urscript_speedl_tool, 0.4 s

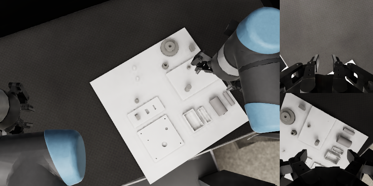R 198 655 177, 0 100 0, 86 0 -51, 85. L -273 608 69, 0 100 0, 6 0 100, 28. Camera 833, 0 98 21, 100 0 0

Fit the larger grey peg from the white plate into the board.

speedl(in_tool([-0.020, -0.034, 0.061, 0.01, 0.00, 0.08]), a=5) # right
rq_move(0) # right
speedl(in_tool([0.000, 0.000, 0.000, 0.00, 0.00, 0.00]), a=5) # left
rq_move(172) # left
